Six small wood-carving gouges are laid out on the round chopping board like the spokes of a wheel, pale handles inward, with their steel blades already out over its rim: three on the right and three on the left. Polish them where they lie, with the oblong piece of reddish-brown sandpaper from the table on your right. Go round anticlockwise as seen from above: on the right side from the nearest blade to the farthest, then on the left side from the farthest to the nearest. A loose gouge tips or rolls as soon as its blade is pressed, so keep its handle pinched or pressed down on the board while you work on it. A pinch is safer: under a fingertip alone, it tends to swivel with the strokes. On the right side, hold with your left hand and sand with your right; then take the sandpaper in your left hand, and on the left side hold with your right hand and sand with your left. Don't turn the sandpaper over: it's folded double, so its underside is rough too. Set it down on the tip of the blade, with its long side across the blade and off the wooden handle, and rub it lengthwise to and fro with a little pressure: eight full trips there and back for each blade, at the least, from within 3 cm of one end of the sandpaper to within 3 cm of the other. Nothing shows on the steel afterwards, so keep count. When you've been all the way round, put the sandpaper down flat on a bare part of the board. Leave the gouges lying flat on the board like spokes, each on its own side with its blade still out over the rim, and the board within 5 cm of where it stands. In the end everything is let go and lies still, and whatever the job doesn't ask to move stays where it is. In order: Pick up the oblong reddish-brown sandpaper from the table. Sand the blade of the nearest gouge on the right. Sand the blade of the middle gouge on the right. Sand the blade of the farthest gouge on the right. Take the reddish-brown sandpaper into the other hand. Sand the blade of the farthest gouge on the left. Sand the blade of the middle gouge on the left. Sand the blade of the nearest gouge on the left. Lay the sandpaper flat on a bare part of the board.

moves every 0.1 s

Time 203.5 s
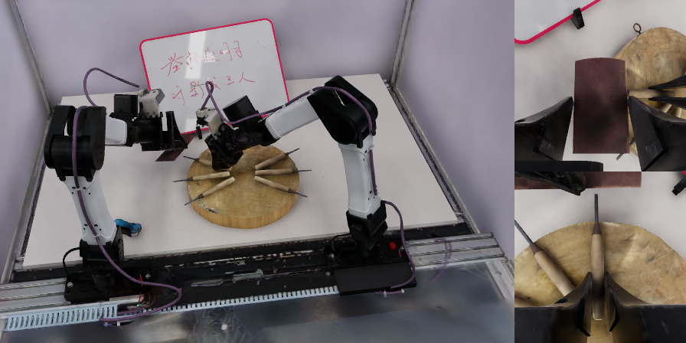C544 R469745514430564532542500591015 L449739525555552565583460462066

R530550473485499482490 L501521486494500503490
R531550473485500482490 L500518487494500502490
R531550473485500482490 L499515489495500501490
R531550473485500482490 L498513490496500501490
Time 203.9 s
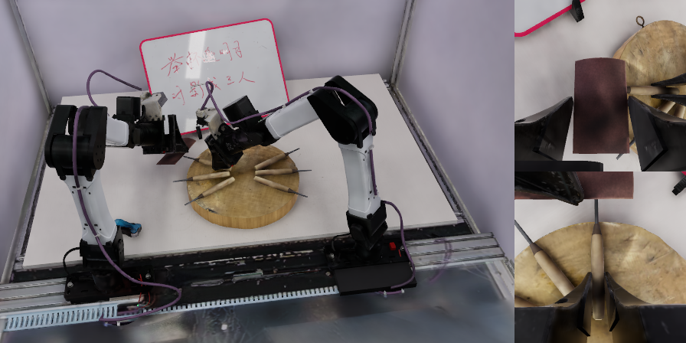C544 R469745514430564532542500591015 L450741524554554564584461463066

R531550473485500482490 L498511491496500500490
R531550473485500482490 L498511491496500500490
R531550473485500482490 L499510491496500500490
R531550473485499482490 L499510491497500500490
R530550473485499482490 L499507494
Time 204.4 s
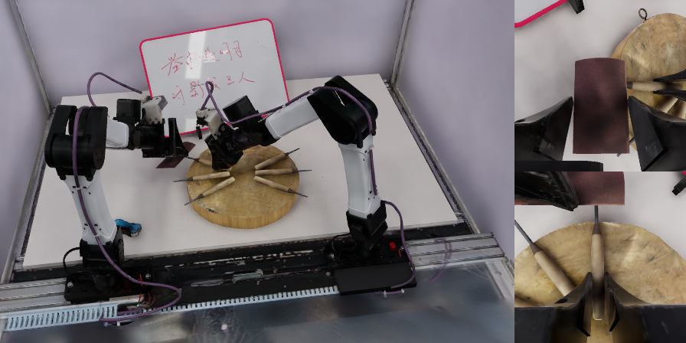C544 R469745514430564532542500591015 L449743522554557563584460464066

R531550473485499482490 L499503497
R531550473485500482490
R531550473485500482490 L499498502
R531550473485500482490 L500498502
R531550473485500482490 L500498501
R531550473485500482490 L501498501
R531550473485500482490 L500498501
R531550473485500482490 L500498501
R531550473485500482490 L500498501
R531550473485499482490 L501498501
R530550473485499482490 L501498501
R531550473485499482490 L501498501
R531550473485500482490 L500498501
R531550473485500482490 L500498501
R531550473485500482490 L500498501
R531550473485500482490 L501498501
R531550473485500482490 L501498501
R531550473485500482490 L501500500500500500490
R531550473485500482490 L501502498499500500490
R531550473485499482490 L502504496498501500490
R531550473485499482490 L502506495
R531550473485500482490 L502507494497501500490
R531550473485500482490 L502508494496501500490
R531550473485500482490 L502508493496501500490
R531550473485500482490 L503509493496501500490
R531550473485500482490 L503510492496501500490
R531550473485500482490 L503510491495501500490
R531550473485500482490 L503511491495501500490
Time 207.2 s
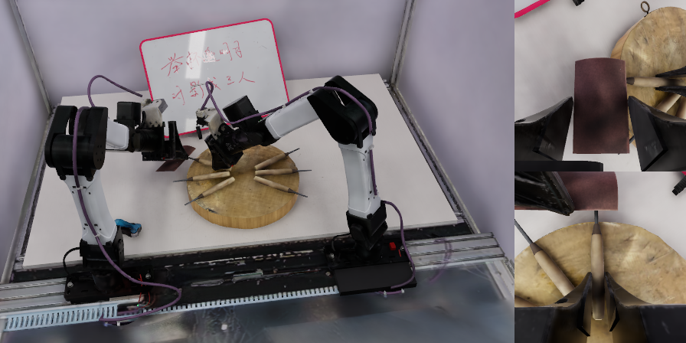C544 R469745514430564532542500591015 L449745521554557562584460464066

R531550473485500482490 L504511491495501500490
R531550473485499482490 L504512490495501500490
R531550473485499482490 L504512490494502500490
R531550473485499482490 L505512490494502500490
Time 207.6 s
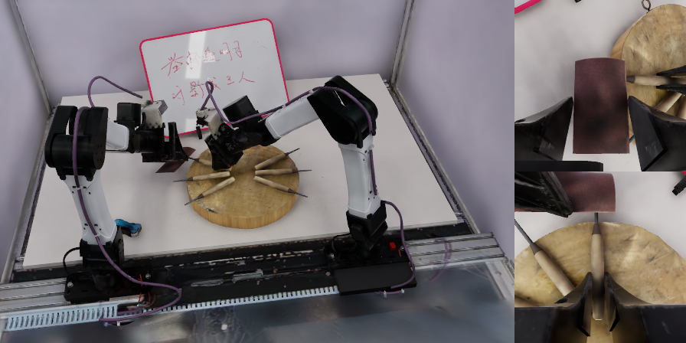C544 R469745514430564532542500591015 L449746520554558561584459465066

R531550473485500482490 L505511491494502500490
R531550473485500482490 L505511490494502499490
R531550473485500482490 L505512489494502499490
R531550473485500482490 L505512489494502499490
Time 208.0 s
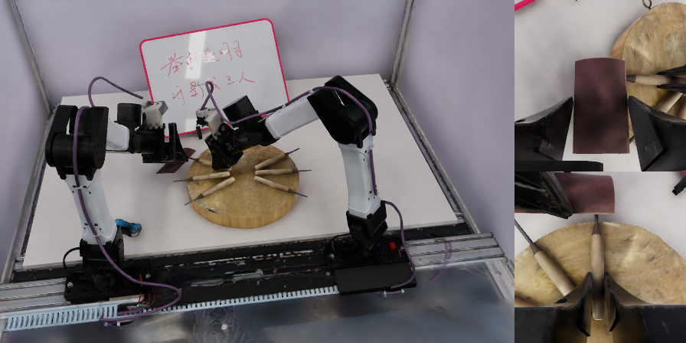C544 R469745514430564532542500591015 L449746520554558561584459465066

R531550473485500482490 L505513488494502500490
R531550473485500482490 L506512488494502500490
R531550473485500482490 L506513488493502500490
R531550473485500482490 L506514487493502500490
R531550473485499482490 L506514486493502500490
R531550473485499482490 L506515486492502500490
R531550473485499482490 L507516485492502500490
R531550473485500482490 L507517484491503500490
R531550473485500482490 L507518483491503500490
R531550473485500482490 L500500500500500500490
R531550473485500482490
R531550473485500482490
R531550473485500482490
R531550473485500482490 L501503501500499499490
R531550473485500482490 L502506502501498499490
R531550473485500482490 L502504499500499500490
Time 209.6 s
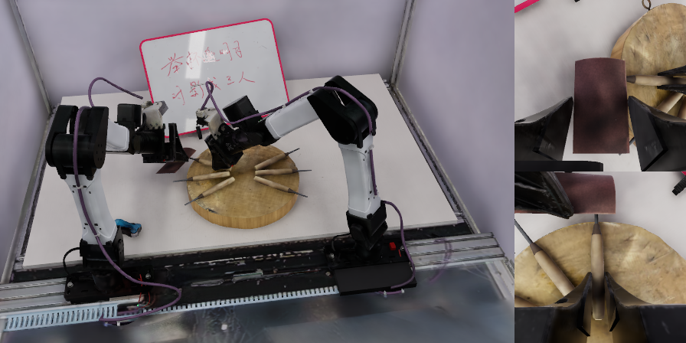C544 R469745514430564532542500591015 L450746520554557562584460464066

R531550473485500482490 L501503494498500500490
R531550473485499482490 L505502501499500499490
R530550473485499482490 L510501508500499498490
R530550473485499482490 L516500521506500495490
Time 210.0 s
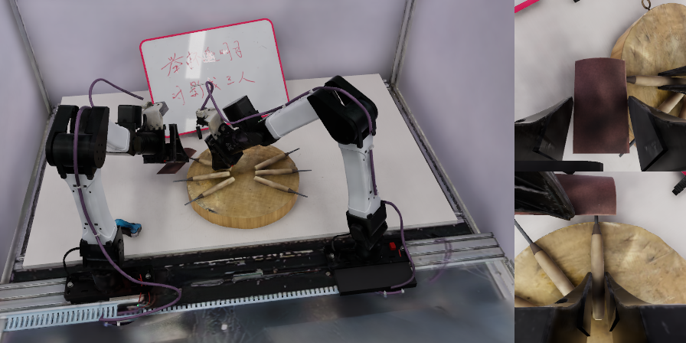C544 R469745514430564532542500591015 L450747521555556562584460463066

R531550473485500482490 L522498534511500493490
R531550473485500482490 L522496539513499492490
R531550473485500482490 L524494543514499492490
R531550473485500482490 L525493545513499492490
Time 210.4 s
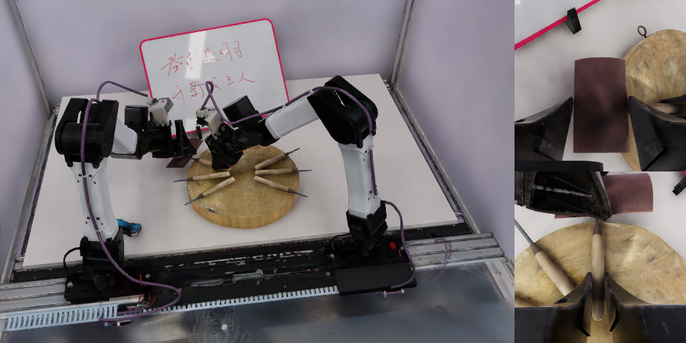C544 R469745514430564532542501591015 L455747532557545568582460458066

R531550473485499482490 L521494537510499494490
R531550473485499482490 L511503511501500497490
R531550473485499482490 L499510485493500500490
R531550474485499482490 L494514474489501501490
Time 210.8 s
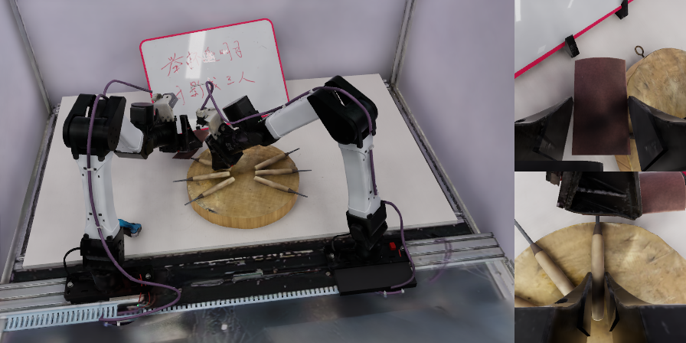C544 R469745514430564532542501591015 L458746537559539571580460455066

R531550474485499482490 L489518461484500504490
R531550474485500482490 L484521451479501506490
R531550474485500482490 L483524445476501507490
R531550474485500482490 L478521443476500508490
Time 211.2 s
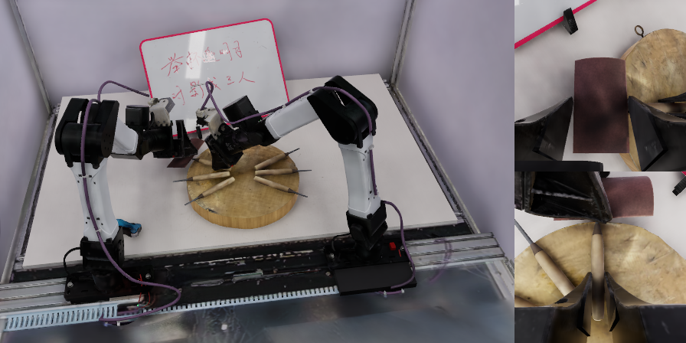C544 R469745514430564532542500591015 L455747528557548567582460459066

R531550474485500482490 L476515442477499508490
R531550473485500482490 L479512450480499506490
R531550473485500482490 L493507475488499503490
R531550473485500482490 L505502502497500499490
